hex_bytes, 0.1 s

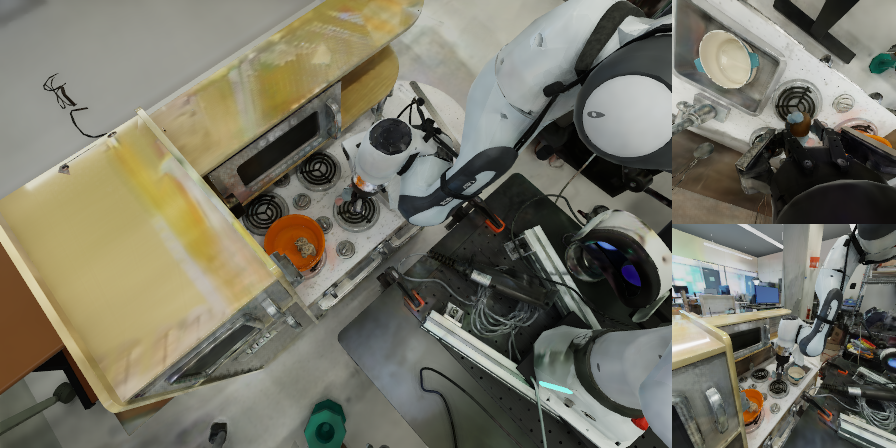R 60 867 372, -8 99 10, -28 7 -96, 46. Camera 973, 0 95 33, 100 0 0

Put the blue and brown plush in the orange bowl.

8057FE7FE800800800EE1
